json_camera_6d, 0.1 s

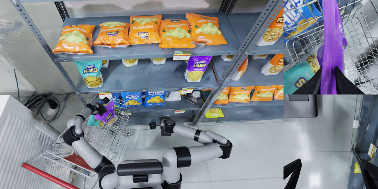R 163 250 1217, 1 49 87, -5 -87 49, 89. L -303 131 1385, 29 21 93, 73 58 -35, 17. Camera 1124, -1 -52 -86
{"right": {"position": [0.163, 0.250, 1.217], "rotation": [-0.999, 0.047, -0.014, -0.048, -0.869, 0.493], "gripper": 0.089}, "left": {"position": [-0.303, 0.131, 1.385], "rotation": [0.615, -0.788, -0.017, 0.734, 0.580, -0.355], "gripper": 0.017}}

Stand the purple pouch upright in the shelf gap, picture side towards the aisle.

{"right": {"position": [0.163, 0.250, 1.217], "rotation": [-0.999, 0.047, -0.014, -0.048, -0.869, 0.493], "gripper": 0.089}, "left": {"position": [-0.304, 0.139, 1.359], "rotation": [0.596, -0.803, 0.001, 0.736, 0.546, -0.400], "gripper": 0.000}}
